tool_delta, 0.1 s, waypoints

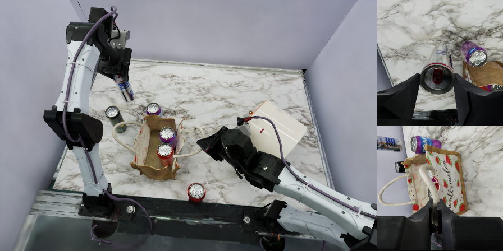R 58 655 296, -43 52 74, 61 77 -18, 9. L -249 601 541, 9 90 42, 98 -1 -19, 53. Camera 855, 1 88 48, 100 -2 0

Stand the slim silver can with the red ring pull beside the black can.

R500500500501500500497 L508478525494503501458
